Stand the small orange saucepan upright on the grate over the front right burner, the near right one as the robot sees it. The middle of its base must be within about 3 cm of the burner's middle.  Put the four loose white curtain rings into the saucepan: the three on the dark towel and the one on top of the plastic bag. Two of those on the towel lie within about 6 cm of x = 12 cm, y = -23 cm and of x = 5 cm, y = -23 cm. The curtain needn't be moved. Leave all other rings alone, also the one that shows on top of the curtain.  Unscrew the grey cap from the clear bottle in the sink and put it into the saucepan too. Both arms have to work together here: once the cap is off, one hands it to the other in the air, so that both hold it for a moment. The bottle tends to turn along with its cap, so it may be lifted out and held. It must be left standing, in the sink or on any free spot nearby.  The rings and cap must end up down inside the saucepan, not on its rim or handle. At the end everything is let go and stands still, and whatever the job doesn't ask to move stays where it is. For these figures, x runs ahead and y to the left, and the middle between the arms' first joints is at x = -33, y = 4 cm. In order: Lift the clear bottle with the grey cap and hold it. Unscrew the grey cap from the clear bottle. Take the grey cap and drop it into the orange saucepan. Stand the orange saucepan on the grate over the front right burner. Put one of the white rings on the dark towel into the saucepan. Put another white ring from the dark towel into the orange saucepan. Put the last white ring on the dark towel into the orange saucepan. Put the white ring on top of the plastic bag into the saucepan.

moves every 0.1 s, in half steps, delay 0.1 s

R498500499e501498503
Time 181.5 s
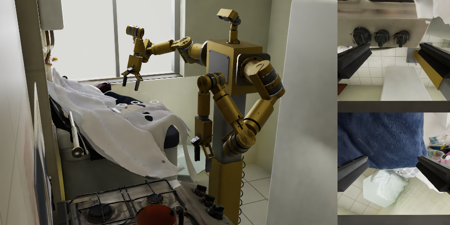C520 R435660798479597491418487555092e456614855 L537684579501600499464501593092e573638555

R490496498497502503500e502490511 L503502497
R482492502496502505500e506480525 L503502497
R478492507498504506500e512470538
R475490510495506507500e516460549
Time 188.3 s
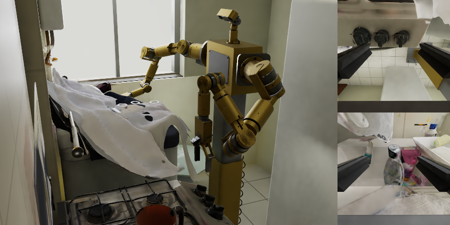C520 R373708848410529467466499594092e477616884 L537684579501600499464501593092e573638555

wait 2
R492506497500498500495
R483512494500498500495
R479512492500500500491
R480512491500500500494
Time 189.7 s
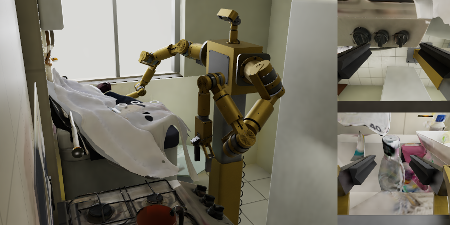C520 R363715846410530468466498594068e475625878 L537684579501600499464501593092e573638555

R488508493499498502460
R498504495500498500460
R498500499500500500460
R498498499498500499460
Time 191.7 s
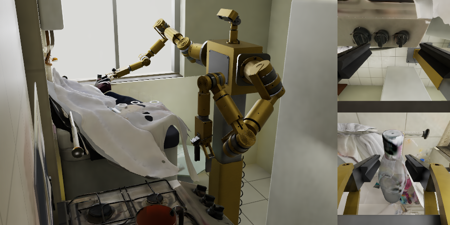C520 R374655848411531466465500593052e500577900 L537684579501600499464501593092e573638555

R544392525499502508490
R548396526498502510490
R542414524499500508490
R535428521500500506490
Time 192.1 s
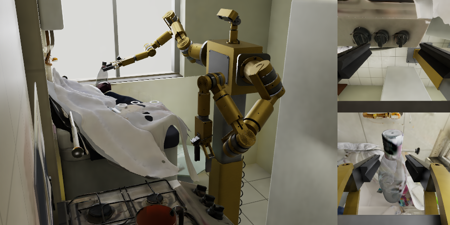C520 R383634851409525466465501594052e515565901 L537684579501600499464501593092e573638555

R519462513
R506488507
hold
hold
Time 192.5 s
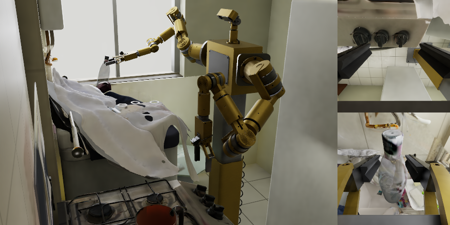C520 R386626854409523467466500594052e521560899 L537684579501600499464501593092e573638555

hold
R496494499e503504503
R487478502499504504490e510512508
R478452503495508507490e518524515
R474432497491510507490e525536520
R475412487490508509490e530548524
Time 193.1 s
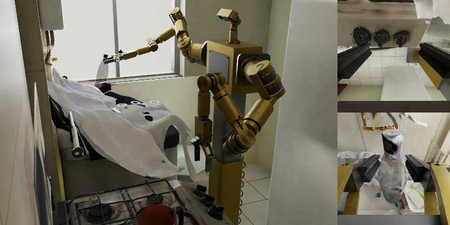C520 R383622855407521470469500595052e523563901 L537684579501600499464501593092e573638555

R485404471487502506490e531560526
R501390451485496507490e531570526
R520376433486488510490e525576524
R543370411486478510490e520580520
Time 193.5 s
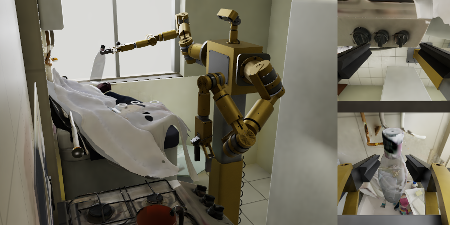C520 R381605847406517469470505595054e529575906 L537684579501600499464501593092e573638555

R568358395487470512490e514572514
R590370394491464514490e509570510
R605366400496462522490e504572508
R614380410496464522490e499564504
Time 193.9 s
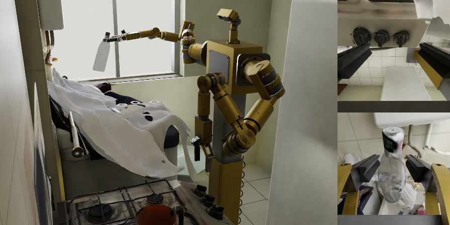C520 R396580825415508447448507585054e532590909 L537684579501600499464501593092e573638555

R610398427500468523490e497552501
R589422449501476520490e496538501
R555454471500486511490e496524499
R522478491500494506490e498510499
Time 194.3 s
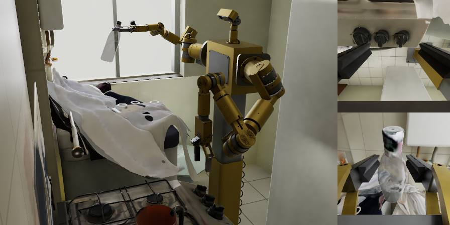C520 R416562811428498431431499572055e532599910 L537684579501600499464501593092e573638555

R504494499
hold
hold
hold
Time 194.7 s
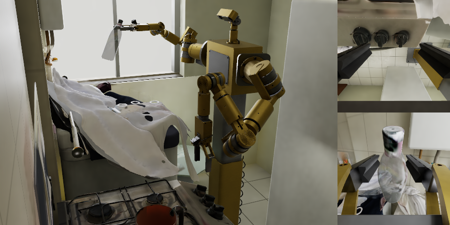C520 R418561810429497429429498571055e531601909 L537684579501600499464501593092e573638555

R503502492e497498501
R505506474501494498490e481498499
R509512448504486495490e458500498
R516514421506478496490e434500493
R525516398508474496490e419498489
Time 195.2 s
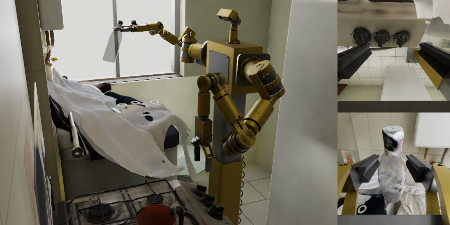C520 R419563803434500425425498566055e525600909 L537684579501600499464501593092e573638555

R535522381511468493490e402494481
R547526366515464495490e389488472
R559530357518462496490e382482461
R571534352522462497490e377472446
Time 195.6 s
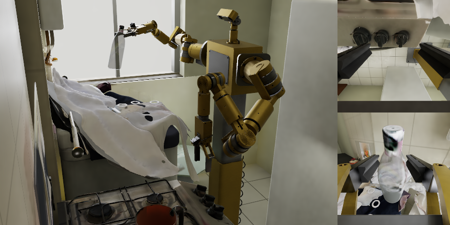C520 R427569779453510413412496547056e506599904 L537684579501600499464501593092e573638555

R582538353526462499490e377462434
R592542359529462502490e380452420
R598542367532464505490e389440408
R598554378537466505490e399432397
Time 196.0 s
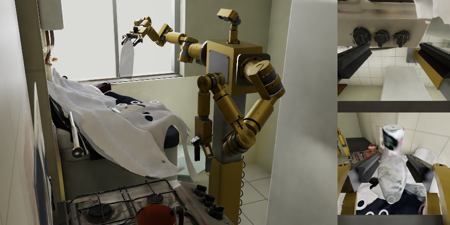C520 R443579752476529407403491522056e482591891 L537684579501600499464501593092e573638555

R597554393539470510490e413426389
R595552409539474514490e431422385
R588552422537476516490e449420383
R577552436536480518490e465422387
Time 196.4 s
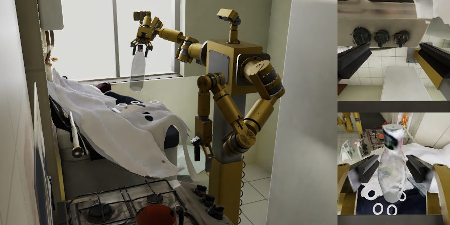C520 R460591733491553416402482499057e466577869 L537684579501600499464501593092e573638555

R565548451535486519490e479424390
R555542460531490520490e491430397
R545536470527492520490e501438409
R534530476523494519490e507448422
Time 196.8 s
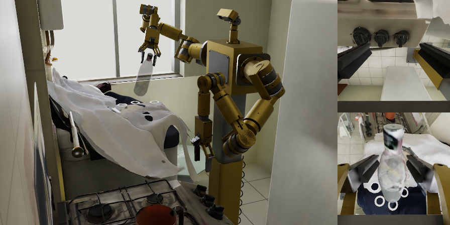C520 R471601724490571430405472485057e462563848 L537684579501600499464501593092e573638555

R525520484518494515490e511458436
R519514490513496511490e511470453
R511508493508498507490e507480470
R506504496e503490486
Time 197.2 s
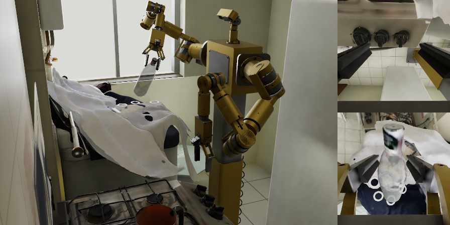C520 R476605722484577439409465479057e463555837 L537684579501600499464501593092e573638555

hold
hold
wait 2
L492498510502504501500e493498502
L467490537507514505500e476490508
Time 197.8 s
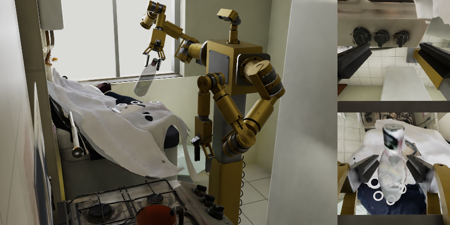C520 R476605721484578439409465479057e464554836 L537684579501600499465501593092e572637556

L435474574514528509500e453480519
L406456610519542513500e430464530
L386432642523552519500e413446539
L379406667523560525500e403428550
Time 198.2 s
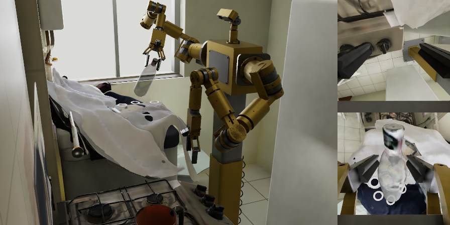C520 R476605721484578439409465479057e464554836 L522678597495599511489489599092e562631560

L381382686521566529500e398406558
L391360699518572532500e402382569
L404342703514572537500e412362577
L423328704510568542500e431346583
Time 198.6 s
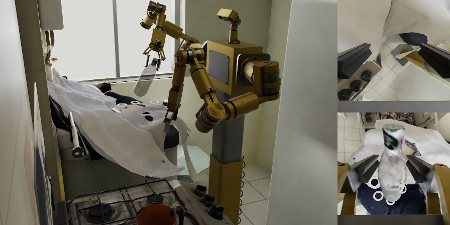C520 R476605721484578439409465479057e464554836 L499653636486594531542477588092e544612572

L442324698506564543500e452336589
L457328687501558545500e475334591
L470334674498552546500e498338593
L480344659495546547500e516350589
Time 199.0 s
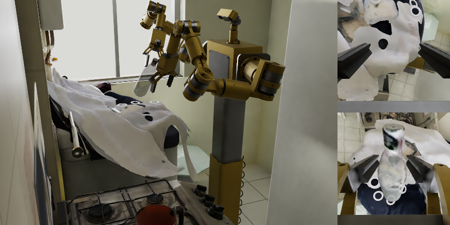C520 R476605721484578439409465479057e464554836 L488619677475586544582494558092e535580589

L485358639494536545500e531368584
L492378616494528540500e539388574
L496400592494522534500e539412561
L497426565495516526500e533438544
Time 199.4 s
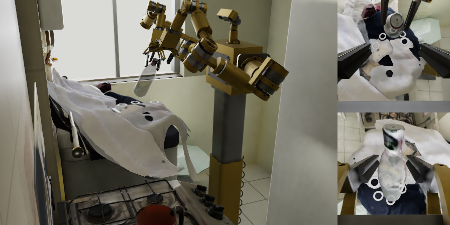C520 R476605721484578439409465479057e464554836 L485592705463578550591522534092e540556605

L501456539498510516500e520464527
L501482515500502506500e509486510
hold
hold
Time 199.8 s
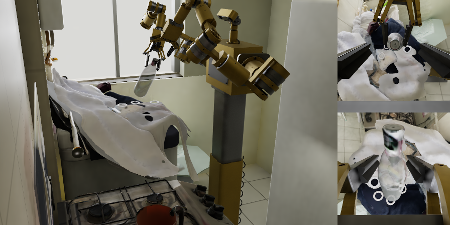C520 R476605721484578439409465479057e464554836 L485584712458575551591531528092e544548610

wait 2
L497510503500500500483
L493518508500500500483
L493524508498500499472
L493522508500500500484
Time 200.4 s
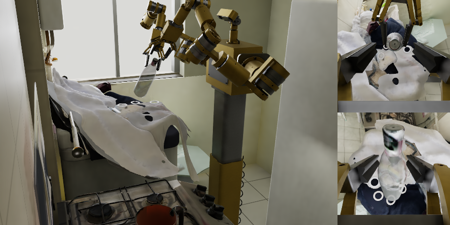C520 R476605721484578439409465479057e464554836 L484586713458575551591531528071e543549610

L492522510500502500474
L491524507500502500484
L494514504500500500460
L499506502500500500460
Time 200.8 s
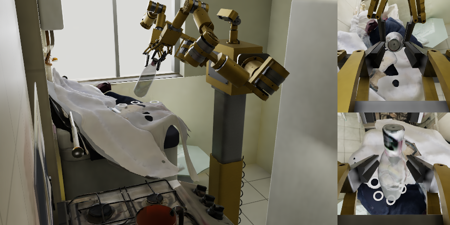C520 R476605721484578439409465479057e464554836 L483590714459575551591531528036e542551611

L502500501500500500470
L500500500500500500489
hold
hold
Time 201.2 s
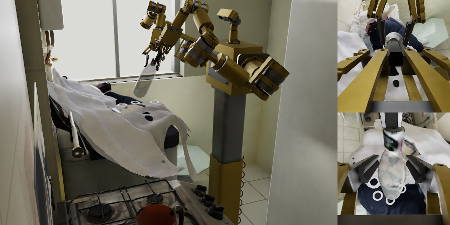C520 R475605721483578439409464479057e464554836 L482590715458575551591532528000e542551611

hold
L500500500516470478500
L500500500532440459500
L500500500536432454500
L500500500536432454500
L498500499535432455500
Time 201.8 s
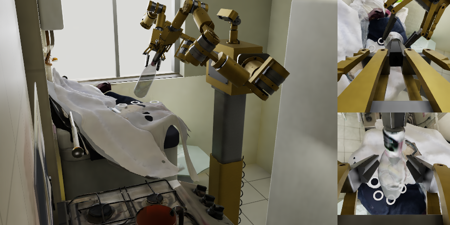C520 R476605722484578440409464478057e464554836 L482590714458575551573495568000e543550611

L500500500537432456500
L501500498537434456500
L501500498536434454500
L504494495520462473500
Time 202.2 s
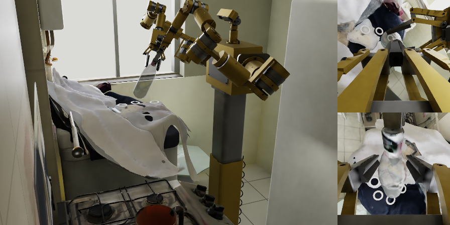C520 R476605721484578440409464478056e464554836 L482591714458575551522454586000e545548609

L505488491503494497500
L511474483505502504500
L515462476510504508500
L510464472519506513500
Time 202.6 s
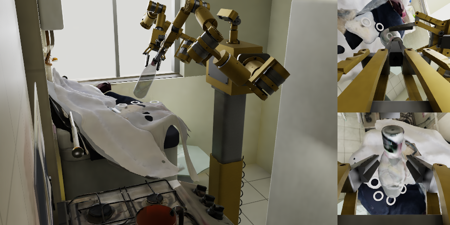C520 R476605721484578439409465479056e464554836 L485588712458574553512447584000e546548605

L503472474525508518500
L500480470527510519500
L501480473529510519500
L500480472529510519500
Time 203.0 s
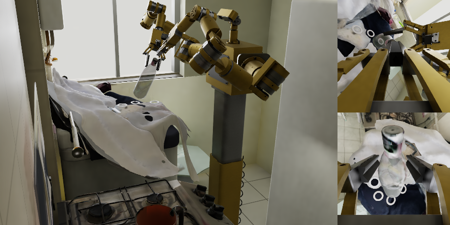C520 R476605721484578439409465479056e464554836 L487582708454557568526435572000e547556586

L500484470527510519500
L501486475524508515500
L500490477523506513500
L499496485512504507500
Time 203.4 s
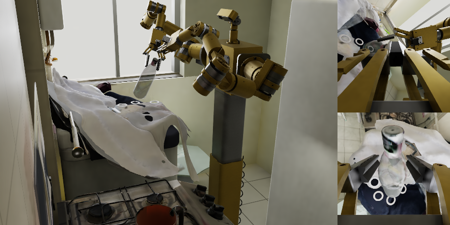C520 R476605721484578439409465479056e464554836 L487577704453536581540427556000e548571571

L497506490
hold
hold
hold
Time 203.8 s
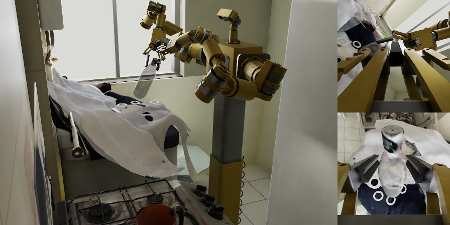C520 R476605721484578439409465479056e464554836 L487577703453532582542426553000e549576567

L501502503492504505514
L500504506483510511508
L500502511479514516511
L500504511477516517500
L500504511475516516508
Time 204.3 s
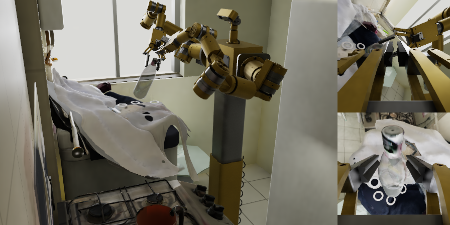C520 R476605721484578439409465479056e464554836 L486578703456539581553438558010e547573571

L500504513477516517507
L501504515477516517510
L500506513475516516507
L500502513475516516511
